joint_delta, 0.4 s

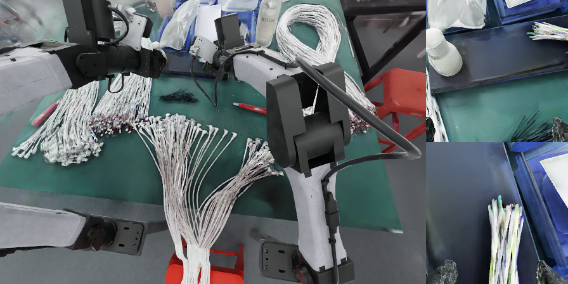R joints 25 142 113 -11 -11 -49, 586 44 63, 62 49 -62, 79 -35 51, 51. L joints -7 95 69 -13 3 8, 474 191 168, 76 -15 -63, -25 -96 -8, 73. Camera 86 -56 522, 38 10 -92, 12 -99 -6

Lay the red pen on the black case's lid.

R438243245551516522501 L447529504517597638493
